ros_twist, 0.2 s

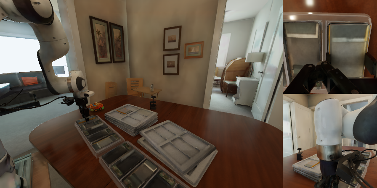R 369 333 32, 2 -7 -100, -2 100 -7, 61. Camera 181 -494 438, 64 72 -29, 74 -67 -2

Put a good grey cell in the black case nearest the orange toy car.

twist: {linear: {x: 0.001, y: 0.004, z: -0.002}, angular: {x: 0.02, y: -0.01, z: 0.00}}
gripper: {position: 0.044}
